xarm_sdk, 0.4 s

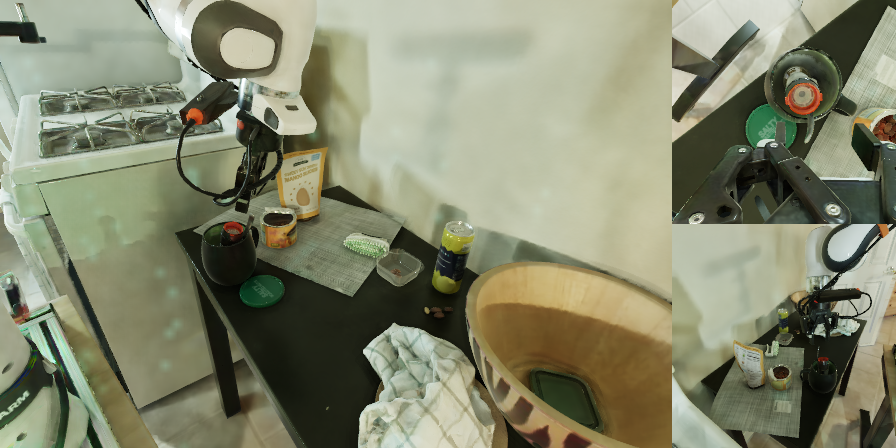R 398 100 192, -15 24 -96, 73 68 6, 60. Camera 102 -418 505, 61 59 -53, 72 -70 4
arm.set_servo_cartesian([397.8, 100.3, 192.0, 176.5, -16.4, 134.0])
arm.set_gripper_position(578)

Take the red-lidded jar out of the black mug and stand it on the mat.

arm.set_servo_cartesian([390.5, 103.7, 195.0, 176.2, -16.4, 133.9])
arm.set_gripper_position(579)
